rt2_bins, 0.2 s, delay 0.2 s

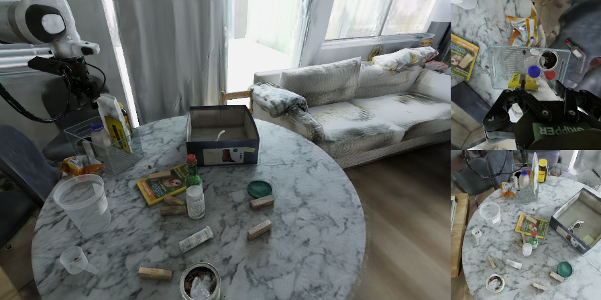R 568 313 222, 1 0 -100, -14 99 0, 62. Camera 222 -526 570, 67 47 -58, 58 -82 1

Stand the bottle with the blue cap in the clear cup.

0 128 128 124 128 128 128 66
